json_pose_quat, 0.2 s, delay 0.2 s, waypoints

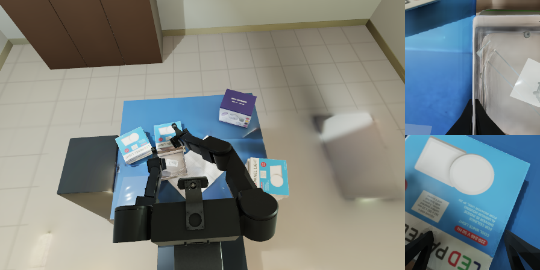R 593 94 51, 53 34 -78, 56 -83 3, 79. L 407 216 32, 24 5 -97, 15 -99 -1, 3. Camera -139 -20 1330, 50 -3 -87, -7 -100 -1
{"right": {"position": [0.593, 0.094, 0.051], "rotation": [0.086, -0.899, -0.283, -0.324], "gripper": 0.079}, "left": {"position": [0.407, 0.216, 0.032], "rotation": [0.014, -0.989, -0.075, -0.124], "gripper": 0.003}}

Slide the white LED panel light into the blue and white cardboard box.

{"right": {"position": [0.585, 0.089, 0.039], "rotation": [0.082, -0.902, -0.283, -0.314], "gripper": 0.080}, "left": {"position": [0.421, 0.210, 0.036], "rotation": [0.009, -0.988, -0.073, -0.136], "gripper": 0.001}}
